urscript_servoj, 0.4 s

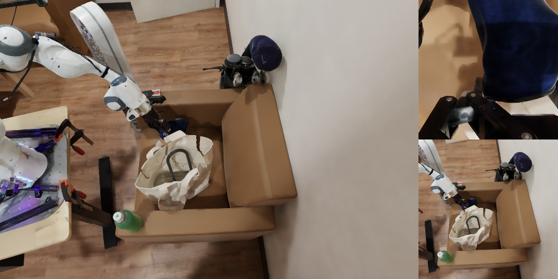R joints 75 78 -52 -115 80 161 109, 595 55 3, 37 -37 -85, 63 -58 52, 75. Camera 646 -557 1054, 13 44 -89, 96 -28 0
servoj([1.3139, 1.3561, -0.9040, -2.0031, 1.3923, 2.8060, 1.9017])
rq_move(38)

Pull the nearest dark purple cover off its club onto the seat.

servoj([1.2271, 1.3154, -0.7581, -2.0317, 1.6774, 2.8617, 1.7034])
rq_move(148)
